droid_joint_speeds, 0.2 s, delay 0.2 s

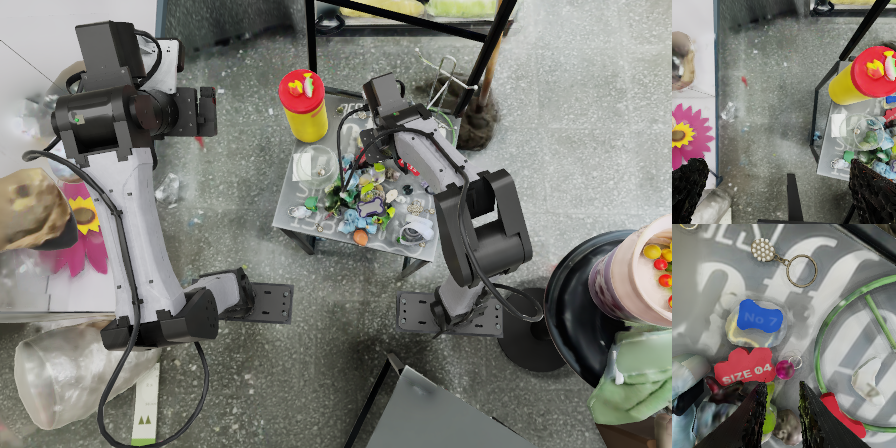R joints 24 102 63 -36 1 5, 335 -63 44, 24 9 -97, 32 -95 0, 24. L joints 13 77 99 -84 5 10, 273 261 318, 46 2 -89, 3 -100 -1, 94. Camera -30 -17 982, 20 4 -98, 6 -100 -3

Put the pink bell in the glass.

[0.06, 0.04, -0.02, 0.05, 0.13, 0.35, 0.76, 0.00, 0.00, 0.00, 0.00, 0.00, 0.00, 0.00]
